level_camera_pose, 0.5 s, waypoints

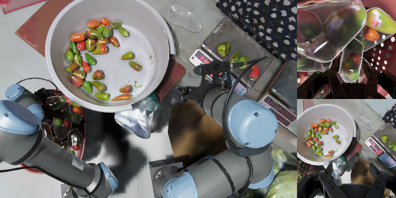R 187 619 159, -10 88 46, 98 1 19, 88. L -398 1195 100, 30 91 -28, 95 -32 -3, 65. Camera 1290, 9 98 18, 100 -9 0
R547655290490588546598501519088 L400799275530591472595468497065

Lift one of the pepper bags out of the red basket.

L401799275530591472595467497005
